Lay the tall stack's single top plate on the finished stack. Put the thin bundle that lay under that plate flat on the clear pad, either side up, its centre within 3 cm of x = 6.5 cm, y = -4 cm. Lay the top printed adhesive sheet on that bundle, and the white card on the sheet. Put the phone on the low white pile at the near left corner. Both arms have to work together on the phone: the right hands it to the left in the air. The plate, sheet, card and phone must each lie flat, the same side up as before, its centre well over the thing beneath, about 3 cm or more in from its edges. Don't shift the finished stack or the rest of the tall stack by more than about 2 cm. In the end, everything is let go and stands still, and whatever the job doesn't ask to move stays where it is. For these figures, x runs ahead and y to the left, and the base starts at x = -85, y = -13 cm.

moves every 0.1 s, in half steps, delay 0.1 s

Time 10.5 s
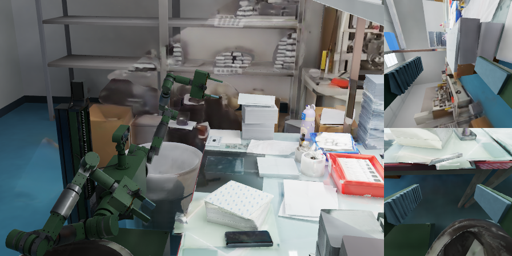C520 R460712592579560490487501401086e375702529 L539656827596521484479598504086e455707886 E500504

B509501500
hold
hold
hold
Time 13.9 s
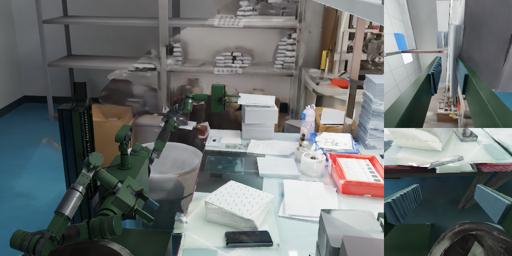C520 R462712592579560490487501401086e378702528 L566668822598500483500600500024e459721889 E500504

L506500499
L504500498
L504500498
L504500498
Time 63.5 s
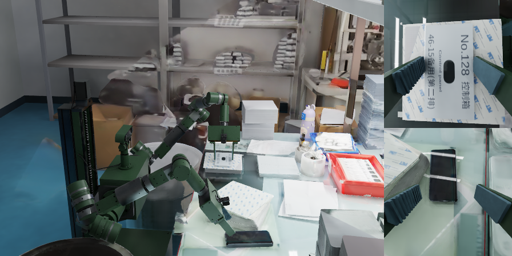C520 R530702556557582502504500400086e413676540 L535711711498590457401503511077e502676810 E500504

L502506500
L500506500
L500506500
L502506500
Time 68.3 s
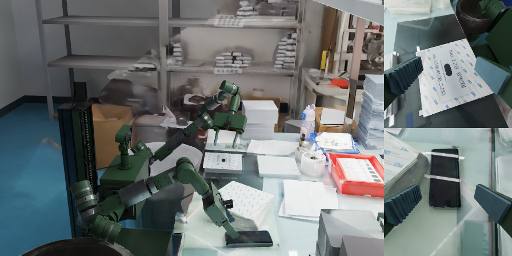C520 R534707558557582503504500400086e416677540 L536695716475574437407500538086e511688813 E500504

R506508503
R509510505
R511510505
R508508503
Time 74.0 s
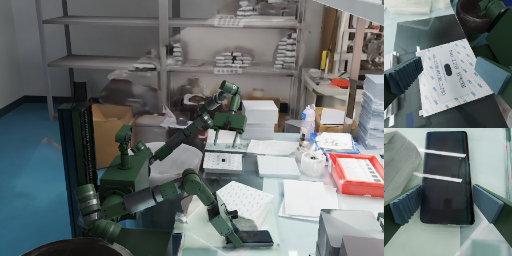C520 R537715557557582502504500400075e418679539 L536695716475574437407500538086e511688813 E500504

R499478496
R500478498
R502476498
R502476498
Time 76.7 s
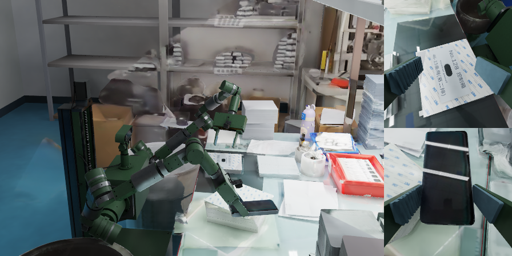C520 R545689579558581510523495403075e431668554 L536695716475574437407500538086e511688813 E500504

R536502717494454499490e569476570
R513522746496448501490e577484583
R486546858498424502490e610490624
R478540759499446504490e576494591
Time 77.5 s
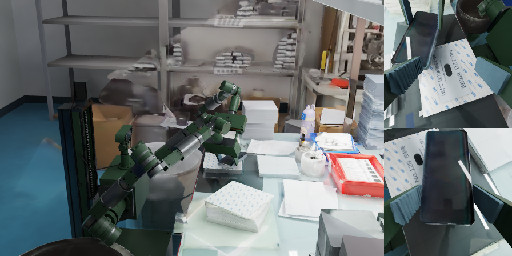C520 R537703690529583548588497453075e464665593 L535696716475574438407501537086e511688813 E500504

R447528609505474505490e530512549
R465518563503486506490e518508530
R496502513
hold
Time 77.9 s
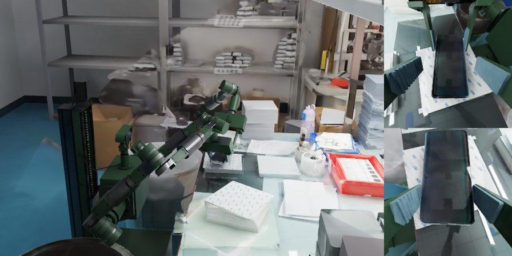C520 R530707704522582553593500462075e468667599 L536695717475574437407501537086e510689814 E500504

hold
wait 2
R498492502
R498482502
R498478502
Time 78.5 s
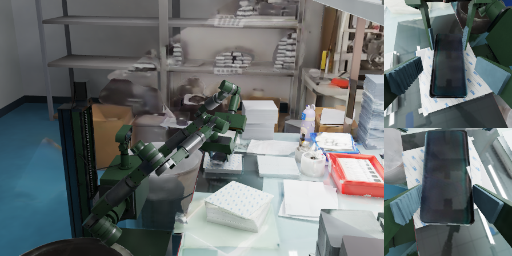C520 R531705703522582553592500462075e468666600 L536695717475574437407501537086e510689814 E500504

R498478502
R500478500
R498478500
R498486500
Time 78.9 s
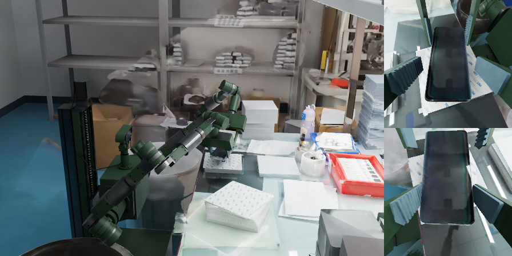C520 R530700703522582553592501461075e468666601 L536695717475574437407501537086e510689814 E500504

R500496502e508506501
Re508508499
hold
hold
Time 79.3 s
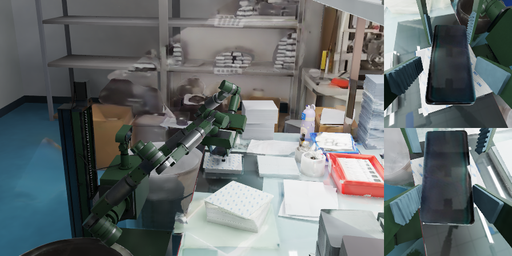C520 R530700704522582553592500462075e468666602 L536695717475574437407501537086e510689814 E500504

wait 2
R504502498
R508502497500498498490
R506502497
R502494500
R500486500
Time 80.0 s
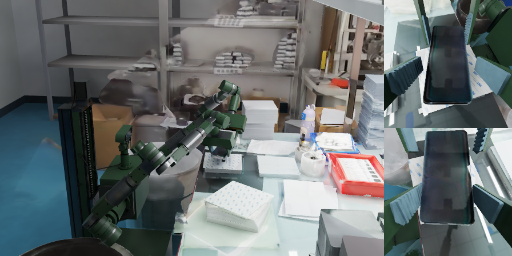C520 R531699703522582553593500462075e468666602 L536695717475574437407501537086e510689814 E500504

R498484500
R498484500
R498484502
R498484502
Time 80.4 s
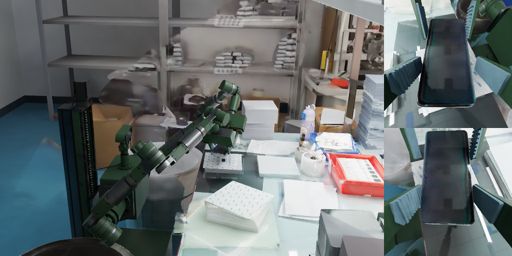C520 R531696703522582553592500462075e468666603 L536695717475574437407501537086e510689814 E500504

R498492500
hold
hold
hold
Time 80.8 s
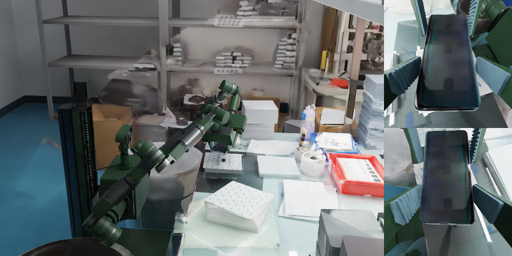C520 R531695703522582553593500462075e468665604 L536695717475574437407501537086e510688814 E500504

hold
L500500500500500500460
L500500498500500500460
L500500500500500500460
L500500500500502500460
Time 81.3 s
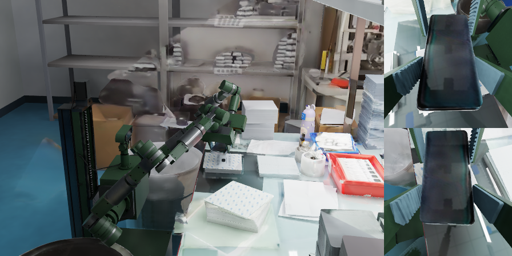C520 R531695704522582553593500463075e468665604 L536695717475574437407501537076e510689814 E500504

L500500500500500500460
hold
hold
hold
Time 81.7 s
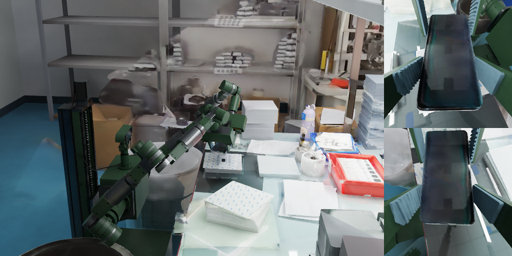C520 R531695703522582553593500463075e468665604 L536695717475574437407501537076e510689814 E500504

hold
R500500500500500500514
R500500500500500500512
R500500500500500500509
hold
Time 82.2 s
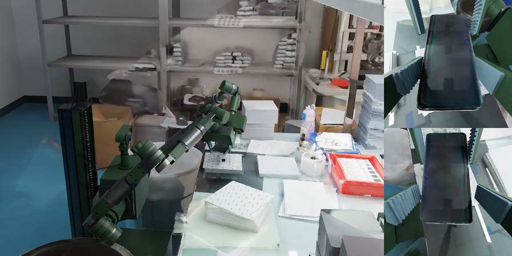C520 R531694704522582553593500463087e468665604 L536696717475574438407500537076e510689814 E500504

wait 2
R500492498
R497484494
R497480492
R497480492
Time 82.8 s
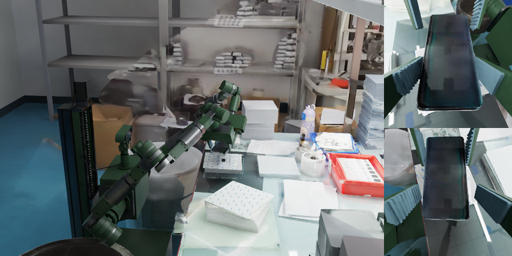C520 R531692702522582553592500462087e467665604 L536696717475574438407500537076e510689814 E500504

R495480493
R493480491
R491482491
R491482491
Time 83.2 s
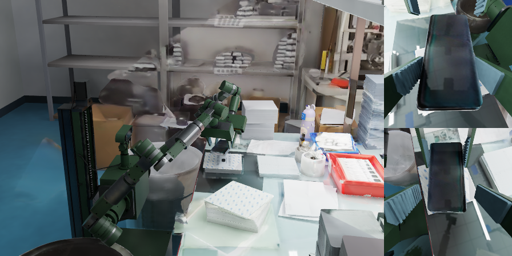C520 R529688701522582553593500462087e466664604 L536696717475574438407500537076e510689814 E500504

R491482491
R491482491e502502498
R491482491e502502498
R493482489
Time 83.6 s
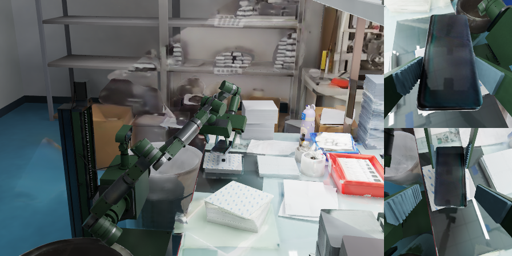C520 R527684700522582554593500463087e465663604 L536696717475574438407500537076e510689814 E500504

R495490493
hold
hold
hold
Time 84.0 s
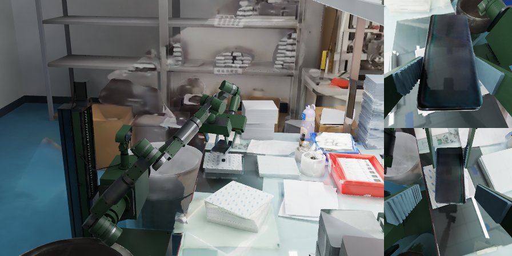C520 R527682698522582553593500463087e464663604 L536696717475574438407500537076e509688815 E500504

hold
L503498510502498498490e497496506
L517492542505490493490e484486532
L533486587507478489490e464474569
L542480632508466485490e442468604
L545476668508456485490e423472629
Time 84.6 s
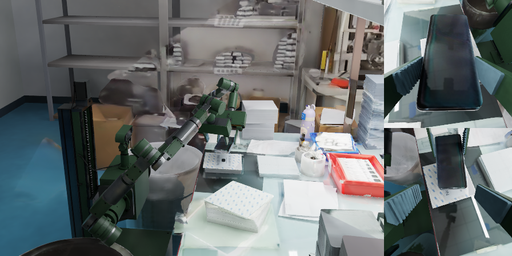C520 R527682698522582553592500462087e464663603 L541694732489579440403505524077e503685827 E500504

L539480697506452487490e407482641
L529492714503450490490e394500649
L514510720499452494490e388522649
L499528712494456499490e389544639
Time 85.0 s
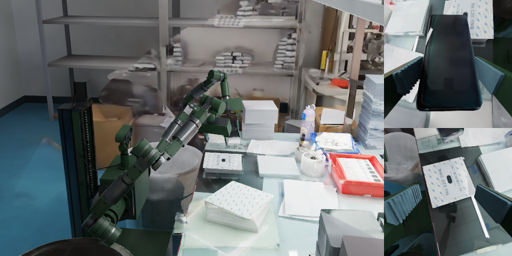C520 R527682698522582553592500462087e464663603 L548694775516581443401512489077e484685855 E500504

L486546689488460503490e393562626
L476560658487466506490e407576609
L471566621485476508490e424582586
L472562584485484508490e444576566
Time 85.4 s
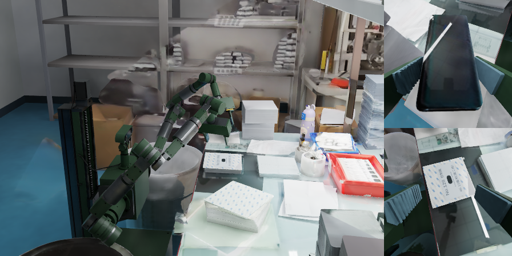C520 R527682698522582553593500462087e464663603 L543706809527577442407505464077e465697877 E500504

L479550555489488505490e461562545
L488530530492494503490e477538525
L495512511e491516509
hold
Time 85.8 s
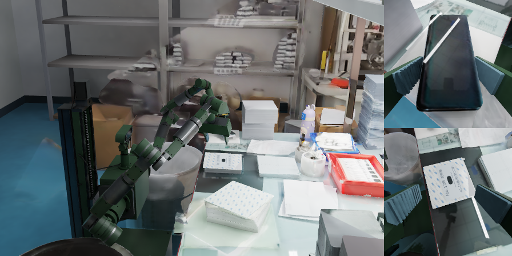C520 R527682698522582553593500463087e465663604 L540714817527575439409499459077e457706885 E500504

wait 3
L502502500
L502506500
L500508500
L500508502
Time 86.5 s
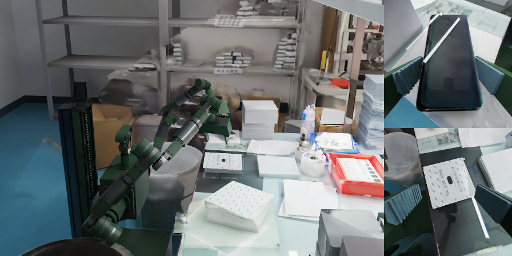C520 R527682698522582553593500463087e465663604 L540714817528575439409500459077e457707885 E500504

L502506502
L502504500
L500504500
L500504500
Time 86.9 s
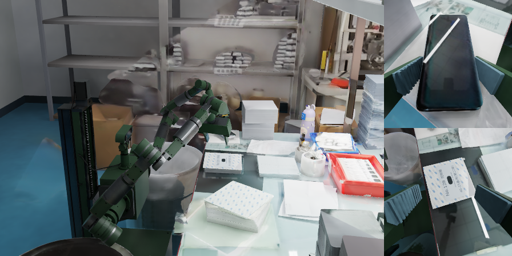C520 R527682698522582553593500463087e465663604 L540715817527575439409500459077e457708886 E500504

L502506502
L502506502
L500506500
L500506500
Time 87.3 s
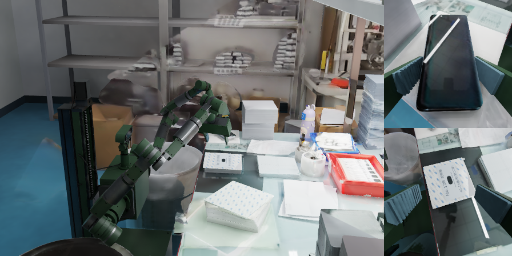C520 R527682698522582553593500463087e465663604 L540716817527575439409500459077e457708886 E500504

L502506502
L502504500
L500504500
L500504502
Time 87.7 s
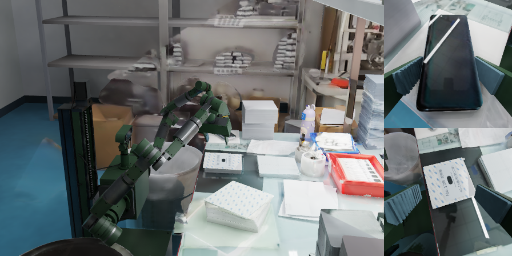C520 R527682698522582553593500463087e465663604 L541717817527575439409500459077e457709886 E500504

hold
hold
hold
hold
L500502500500500500514
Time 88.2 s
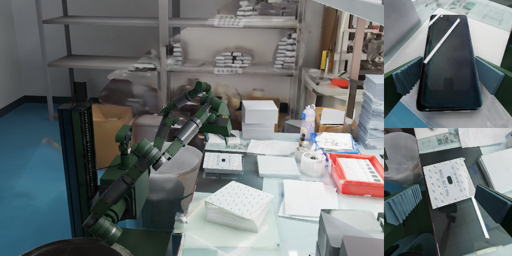C520 R527682698522582553593500463087e465663604 L541717818527575439409500459077e457709886 E500504

L500502500500500500511
L500500500500500500508
hold
hold
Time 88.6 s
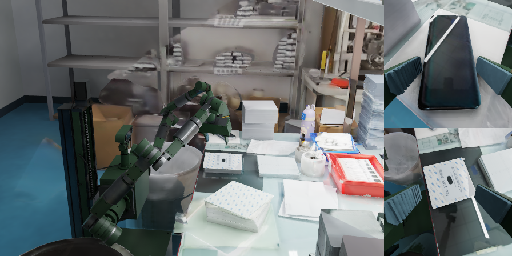C520 R527682698522582553593500463087e465663604 L541717818527574439409500459088e457709886 E500504

hold
L500492498
L500482498
L498478500
L498478498
L498478500
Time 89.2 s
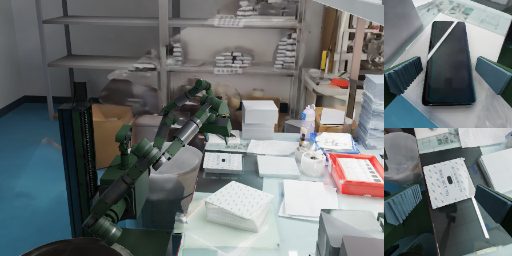C520 R527682698522582553593500463087e465663604 L541713817527574439409500459088e457707885 E500504

L498480500
L498480502
L497480506
L497480508
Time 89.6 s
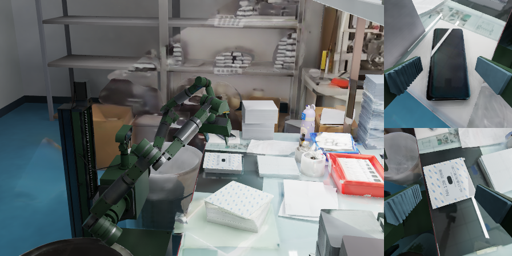C520 R527682698522582553593500463087e465663604 L540709818527574439409499458088e457704884 E500504

L497480506
L497480506
L495480507
L495480507
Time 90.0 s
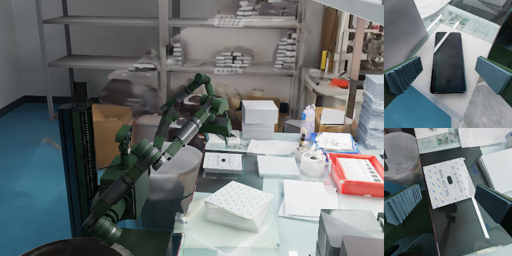C520 R527682698522582553593500463087e465663604 L539705820527574439409499458088e457701883 E500504

L497480506
L498488504
hold
hold
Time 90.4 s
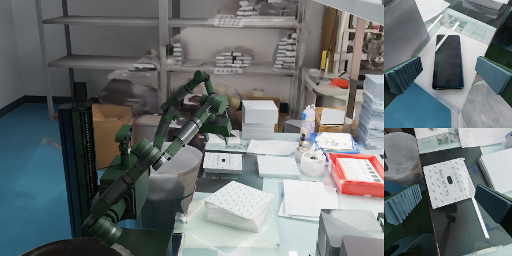C520 R527682698522582553593500463087e465663604 L539702821527574439409499458088e457700882 E500504

hold
hold
hold
hold
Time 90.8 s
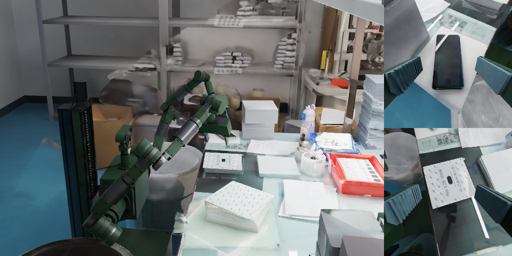C520 R527682698522582553593500463087e465663604 L539702821527574439409500458088e457700882 E500504

hold
hold
hold
hold
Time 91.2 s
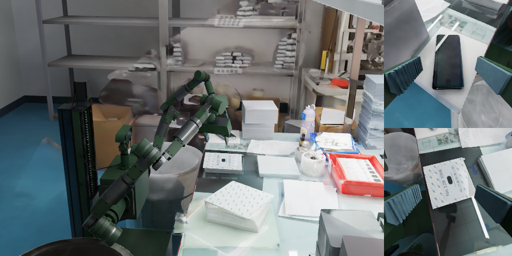C520 R527682698522582553593500463087e465663604 L539702821527574439409500458088e457700882 E500504

hold
hold
hold
hold
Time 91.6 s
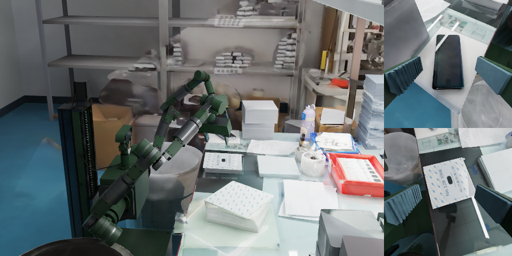C520 R527682698522582553593500463087e465663604 L539702821527574439409500458088e457700882 E500504

done
